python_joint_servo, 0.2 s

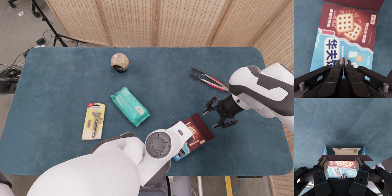R joints -25 18 14 -126 20 117 -15, 453 -264 109, -31 43 -85, -81 -59 0, 55. L joints -22 15 -25 -150 -10 181 -34, 337 -117 70, 14 -28 -95, -72 -69 10, 1. Camera 247 2 837, 36 3 -93, 10 -99 0
right.servo_j([-0.440, 0.308, 0.240, -2.199, 0.342, 2.046, -0.260])
right.gripper.move(0.055)
left.servo_j([-0.377, 0.254, -0.443, -2.626, -0.180, 3.158, -0.599])
left.gripper.move(0.001)

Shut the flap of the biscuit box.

right.servo_j([-0.397, 0.152, 0.278, -2.403, 0.359, 2.202, -0.215])
left.servo_j([-0.375, 0.253, -0.445, -2.629, -0.181, 3.153, -0.599])
left.gripper.move(0.000)
